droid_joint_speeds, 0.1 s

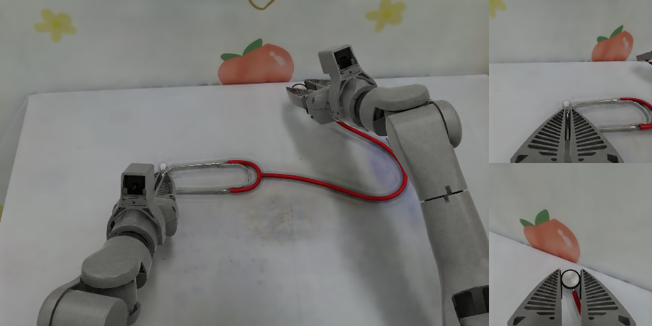R joints -51 -21 -9 -98 10 -60 21, 715 -180 48, 72 31 -62, 40 -92 0, 34. L joints 88 0 17 -134 -3 61 13, 534 99 22, 81 -9 -57, -11 -99 0, 5. Camera 31 -21 828, 55 -4 -84, -7 -100 0

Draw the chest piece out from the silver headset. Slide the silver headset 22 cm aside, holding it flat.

[0.00, 0.00, 0.00, 0.00, 0.00, 0.00, 0.00, 1.00, 0.08, 0.11, -0.20, -0.11, -0.05, -0.01, -0.16, 1.00]
